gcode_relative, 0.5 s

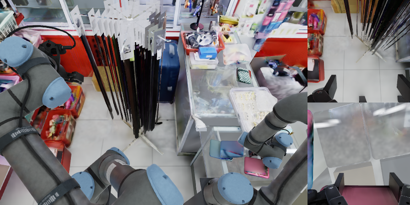R 256 -668 13, 4 0 -100, -18 -98 -1, 67. L 371 365 614, 45 -2 -89, 0 -100 2, 87. Camera -134 36 1196, 57 -2 -82, -1 -100 2

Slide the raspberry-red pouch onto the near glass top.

T1 G91 G1 X-63.9 Y14.7 Z-0.5 A-0.2 B1.4 C3.3 S67.6
